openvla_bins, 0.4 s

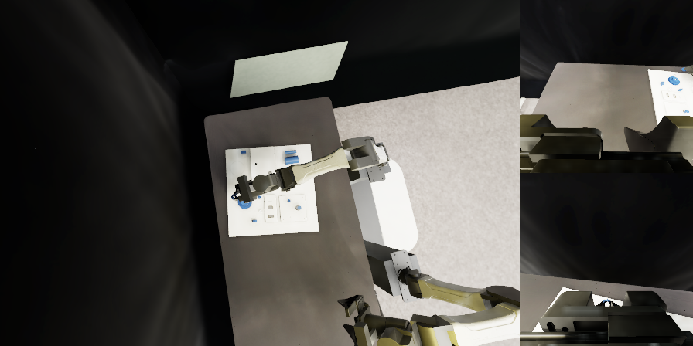R -95 95 968, -88 32 35, -28 -95 16, 12. L 270 450 769, -72 23 65, -19 -97 14, 73. Camera 1058, -1 -16 -99

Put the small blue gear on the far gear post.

131 128 134 130 132 128 0 128 128 128 128 128 128 251
